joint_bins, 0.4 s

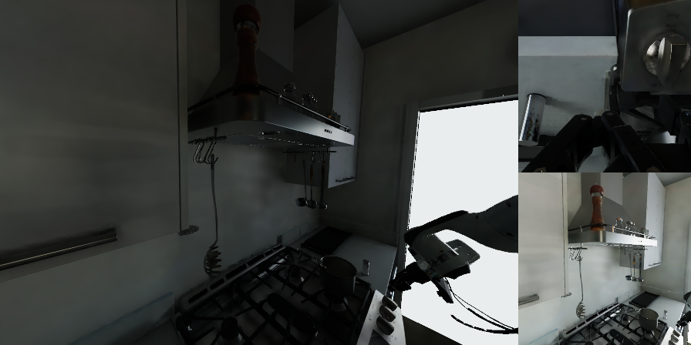R joints -12 -5 -25 -145 61 146 -108, 448 -253 86, 56 22 -80, -33 94 2, 44. Camera 94 637 677, 89 -45 -9, -45 -89 2

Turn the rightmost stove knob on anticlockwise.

122 115 140 117 78 133 178 115
